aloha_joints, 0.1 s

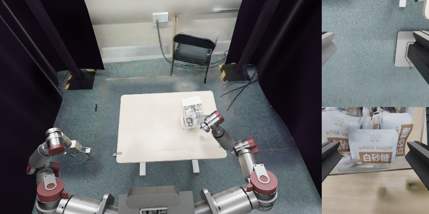R joints 155 -70 -115 -90 21 112 29, 549 -275 213, 60 -6 -80, 7 -99 13, 72. L joints 36 47 -66 -115 -79 129 -69, 318 466 219, 1 -2 -100, 2 -100 2, 82. Camera -84 -30 1398, 53 0 -85, -4 -100 -2
[0.635, 0.820, -1.143, -2.001, -1.376, 2.247, -1.203, 0.99, 2.712, -1.225, -2.015, -1.563, 0.365, 1.962, 0.512, 0.88]

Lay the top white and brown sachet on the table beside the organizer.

[0.635, 0.820, -1.143, -2.001, -1.376, 2.247, -1.203, 0.99, 2.689, -1.226, -2.012, -1.554, 0.356, 1.935, 0.513, 0.87]
